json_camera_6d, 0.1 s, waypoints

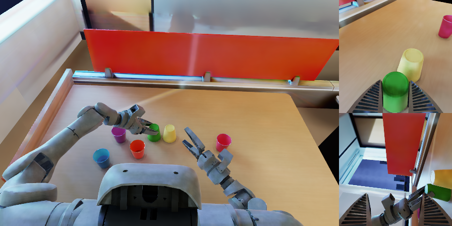R 74 105 935, -61 -67 43, -3 56 83, 106. L -88 84 1118, 60 24 76, 48 65 -59, 54. Camera 959, 3 -68 -74
{"right": {"position": [0.074, 0.105, 0.935], "rotation": [0.795, -0.490, 0.357, -0.025, 0.562, 0.827], "gripper": 0.106}, "left": {"position": [-0.088, 0.084, 1.118], "rotation": [0.636, -0.720, -0.277, 0.481, 0.651, -0.587], "gripper": 0.054}}

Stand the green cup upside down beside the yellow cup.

{"right": {"position": [0.074, 0.105, 0.935], "rotation": [0.792, -0.491, 0.362, -0.028, 0.563, 0.826], "gripper": 0.108}, "left": {"position": [-0.088, 0.085, 1.119], "rotation": [0.627, -0.729, -0.273, 0.487, 0.641, -0.592], "gripper": 0.072}}
